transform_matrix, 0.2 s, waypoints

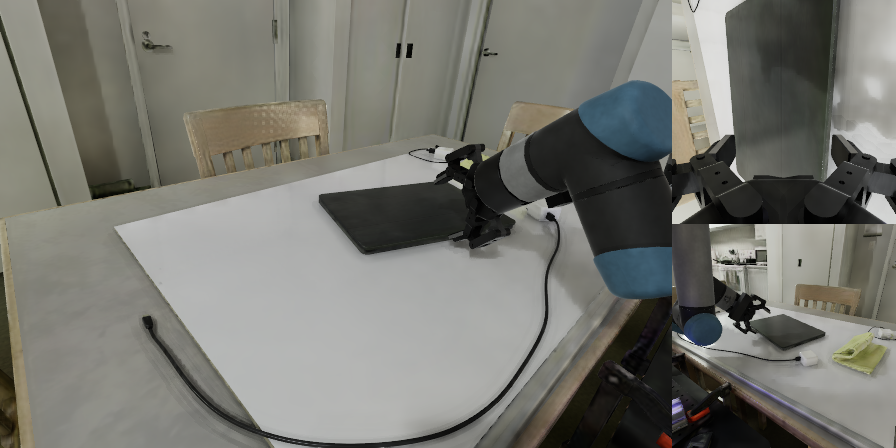R 482 14 65, 72 -23 -65, -62 20 -76, 85. Camera 193 511 307, 66 -59 -46, -64 -76 5
matrix: -0.307 -0.617 0.724 0.482 -0.952 0.199 -0.234 0.014 0.000 -0.761 -0.649 0.065; gripper: 0.085

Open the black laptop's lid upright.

matrix: -0.307 -0.618 0.724 0.482 -0.952 0.200 -0.233 0.014 -0.001 -0.761 -0.649 0.063
